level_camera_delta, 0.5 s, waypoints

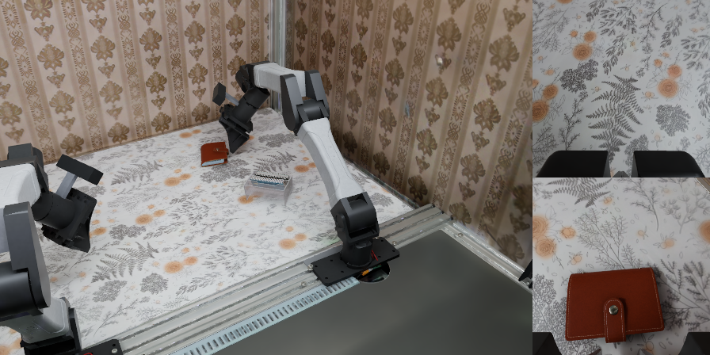R -93 730 1279, -61 79 -5, -4 3 100, 38. L -355 653 742, 36 77 52, 82 -1 -57, 0. Camera 762, 0 55 84, 100 0 0

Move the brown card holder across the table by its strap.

R495514497501497497500 L500500500
